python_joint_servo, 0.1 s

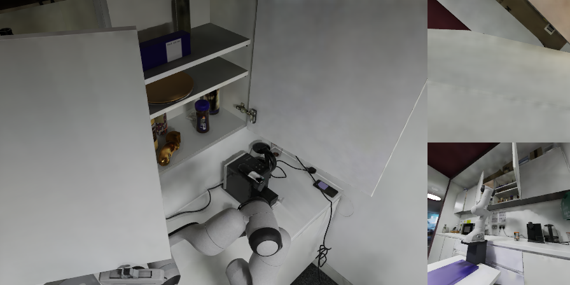R joints 84 -20 -31 -151 148 54 -71, 188 372 656, -18 20 96, 65 76 -3, 0. Camera -359 496 1584, 58 -49 -64, -65 -76 0
arm.servo_j([1.467, -0.358, -0.543, -2.640, 2.583, 0.949, -1.238])
arm.gripper.move(0.000)

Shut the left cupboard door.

arm.servo_j([1.393, -0.401, -0.605, -2.666, 2.539, 0.963, -1.206])
